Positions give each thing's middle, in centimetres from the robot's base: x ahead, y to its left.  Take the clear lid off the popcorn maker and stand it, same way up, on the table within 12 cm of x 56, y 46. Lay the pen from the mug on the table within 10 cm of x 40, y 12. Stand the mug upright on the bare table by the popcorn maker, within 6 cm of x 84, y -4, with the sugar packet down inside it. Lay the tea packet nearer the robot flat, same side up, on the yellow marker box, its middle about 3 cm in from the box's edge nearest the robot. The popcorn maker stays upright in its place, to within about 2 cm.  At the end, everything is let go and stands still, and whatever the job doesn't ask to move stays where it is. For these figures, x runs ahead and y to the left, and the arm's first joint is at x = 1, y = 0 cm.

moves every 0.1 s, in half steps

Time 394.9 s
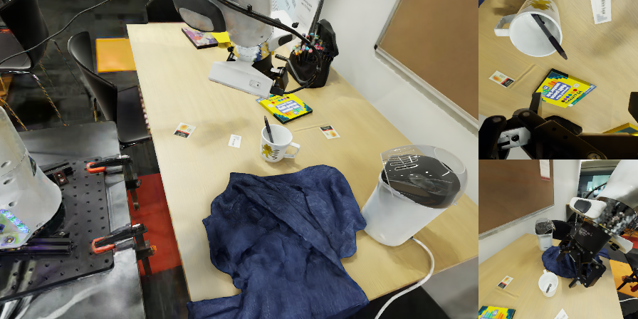C546 R527604414526586543410506544088e434476351

R504506501500492500460
R507510504502482501460
R515520507503468503460
R526526509505456504465
R539530510506448502475
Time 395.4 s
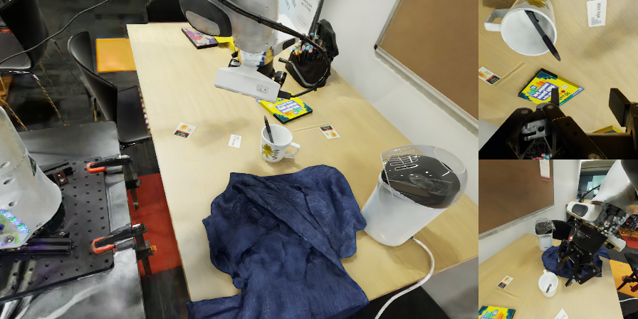C546 R527607415519586547405504531050e437477351

R545534509506444502485
R545538512506442502495
R544540514506442502500
R544540516506442502500
R544540516506442502500
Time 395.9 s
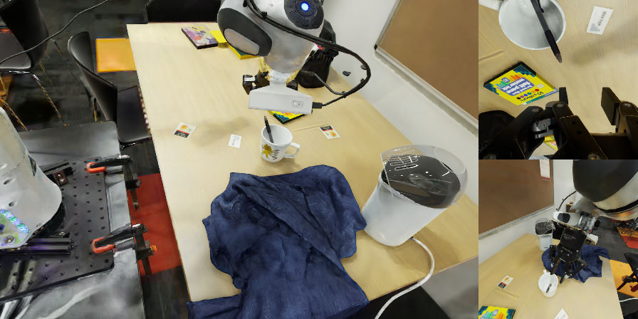C546 R532613416500585553400501497040e448483352

R544538516506440502500
R542538515506440502500
R544538514506442502500
R541536511506446502500
R536530510506456502500
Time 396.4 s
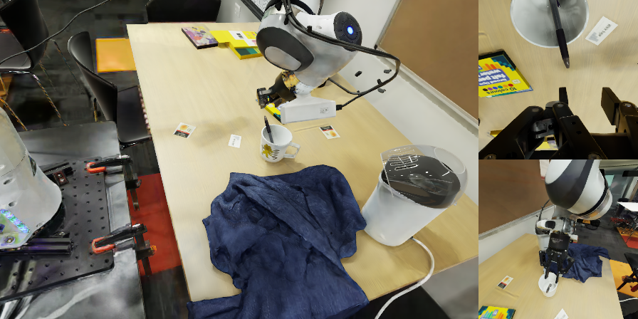C546 R536619418480583552407500464040e460492354

R533526507506462502500
R529522506503466503500
R526518506503468503500
R525516505503470503500
R523516504503472503500
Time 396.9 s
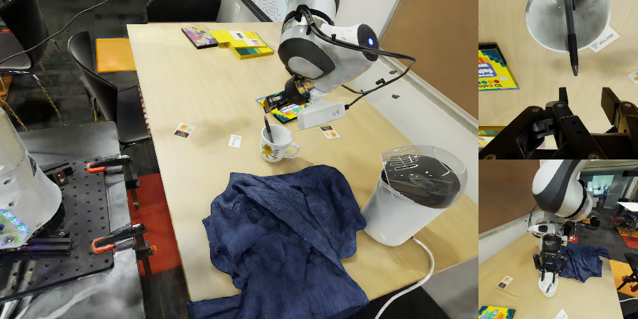C546 R539622420470582549415500448040e467500356

R523516501503472503500
R518512500503480503500
R517508499502486501500
R513504498502490501500
R508500497502492501500
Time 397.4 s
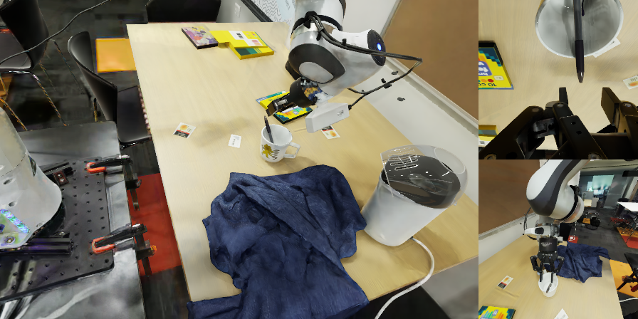C546 R541625420466582547419500441040e470504356

R505496497502494501500
R505496497502494501500
R505498497
R504500498
hold
